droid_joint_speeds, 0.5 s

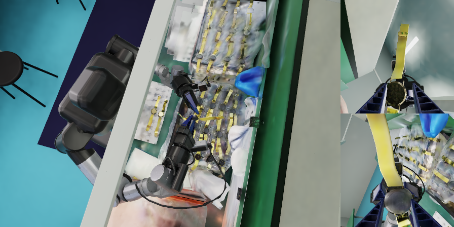R joints -69 -36 21 -90 -110 69 -68, 390 101 484, -3 96 -27, 51 -22 -83, 38. L joints 7 20 4 -125 146 33 120, 384 149 475, 66 -49 57, -55 20 81, 37. Camera 393 -116 1391, -11 21 -97, 88 48 0

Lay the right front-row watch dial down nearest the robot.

[0.00, 0.00, 0.00, 0.00, 0.00, 0.00, 0.00, 1.00, -0.22, 0.04, -0.08, 0.03, -0.07, -0.21, -0.04, 0.65]
